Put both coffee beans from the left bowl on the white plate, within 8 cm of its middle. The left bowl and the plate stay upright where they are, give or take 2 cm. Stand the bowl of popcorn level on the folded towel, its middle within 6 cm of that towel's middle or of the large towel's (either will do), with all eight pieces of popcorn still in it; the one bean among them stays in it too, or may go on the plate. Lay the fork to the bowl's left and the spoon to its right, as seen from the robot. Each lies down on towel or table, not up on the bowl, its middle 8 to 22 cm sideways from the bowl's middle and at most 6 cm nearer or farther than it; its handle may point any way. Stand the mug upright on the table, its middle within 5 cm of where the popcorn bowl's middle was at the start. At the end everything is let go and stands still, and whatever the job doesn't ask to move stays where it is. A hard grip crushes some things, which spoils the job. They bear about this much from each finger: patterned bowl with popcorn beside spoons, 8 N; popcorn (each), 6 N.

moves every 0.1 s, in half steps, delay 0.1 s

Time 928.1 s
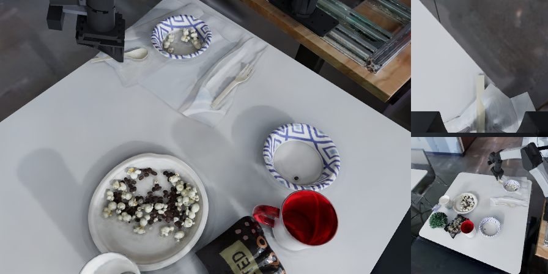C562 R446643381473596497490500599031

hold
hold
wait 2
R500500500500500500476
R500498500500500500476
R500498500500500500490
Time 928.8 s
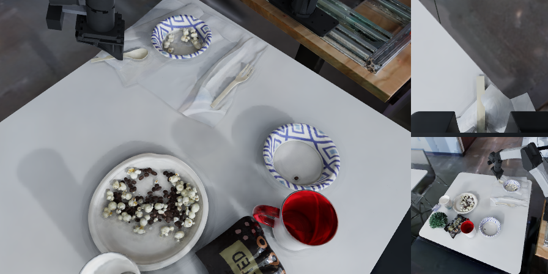C562 R446643381473596497490500599013

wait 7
R497480498497500505500
R492458498497500510500
R499426509496494511500
R506392517495488516500
R531370549496472514500
R556366573498458511500
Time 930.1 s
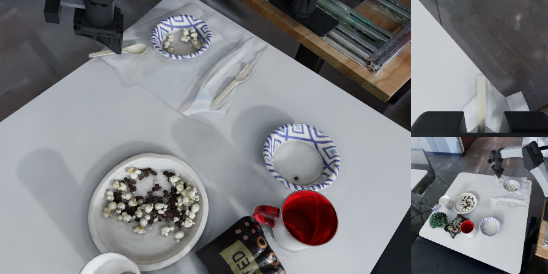C562 R446637383470595496487500599009

R585404600502442501500
R601446612505432496500
R610492612507424492500
R608514607506422494500
R576532576504432498500
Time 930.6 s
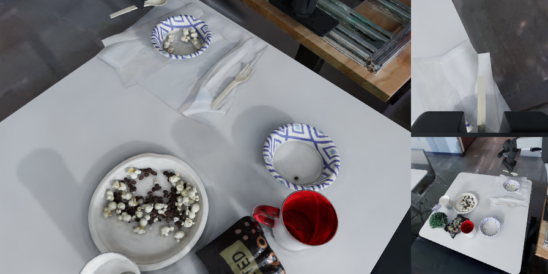C562 R462624405475596488457500590009

R547544549501444503500
R519550516500462504500
R511550497499476502500
R501546491499486502500
R503554488499492497500
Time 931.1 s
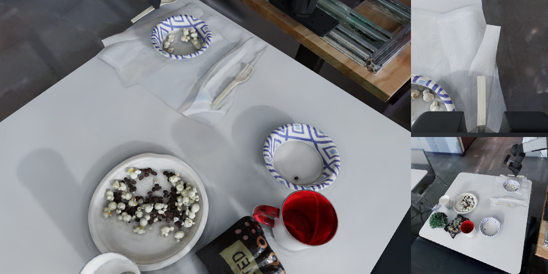C562 R467633413477596483436498576009

R514560488498494492500
R516556489498496492500
R518536490500496493500
R520522491499496495500
R521514492499496495500
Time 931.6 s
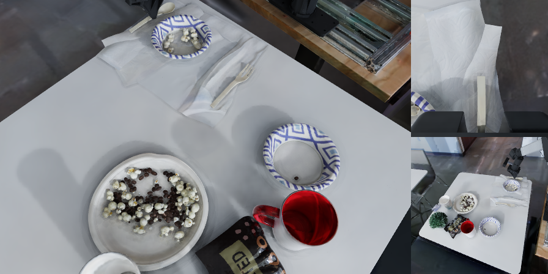C562 R465640413477596482435498576009

R521514492499496495500
R520514491499496495500
R520514491499496495500
R517510491
R511506493
R504502493
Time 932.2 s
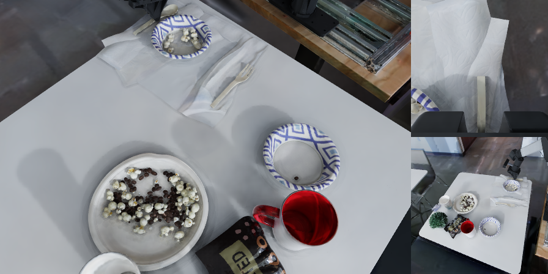C562 R467642413480596482434500575009

R500498496
hold
hold
hold
R500498500501500503526
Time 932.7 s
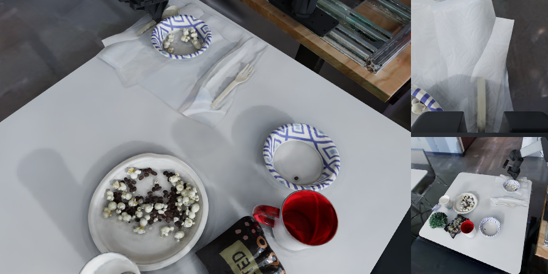C562 R467643412480596481433501575009

R500498500501500503526
R502496501500500500517
R497492501
R496492502
R496492502
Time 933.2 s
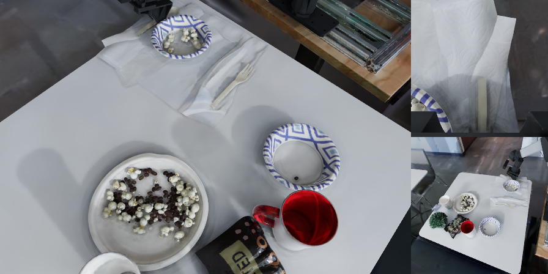C562 R468643412480596481433501574034

R496492502
R495492501
R488462500500500512500
R479434499499500521500
R486396485498498527500
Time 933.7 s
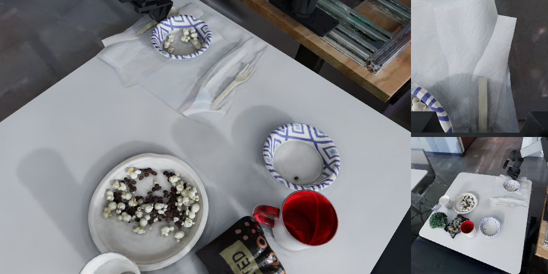C562 R468642412479596481433500574034

R499378471496496526500
R525374443495492516500
R540376421494490510500
R551394400493490508500
R556410391492490509500
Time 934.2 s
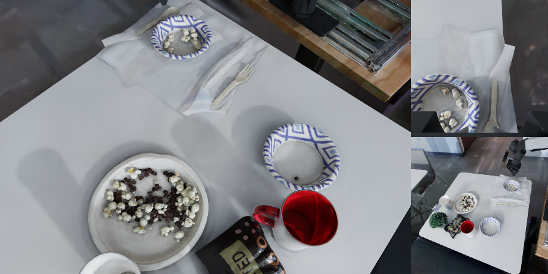C562 R473619402472593478428495569034

R569444381491490507500
R577468376491490504500
R589490374493490500500
R597504376495492497500
R598508379496494495500
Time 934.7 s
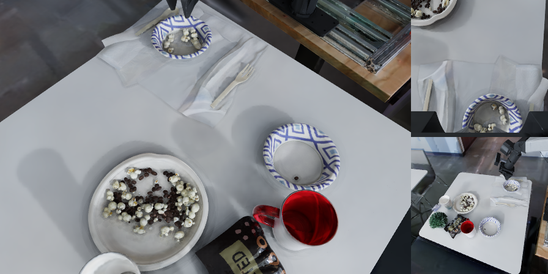C562 R489607374472590466417495555034

R594506382495496497500
R591504382495496497500
R591504382495496497500
R587504377494496499500
R579502368493496500500
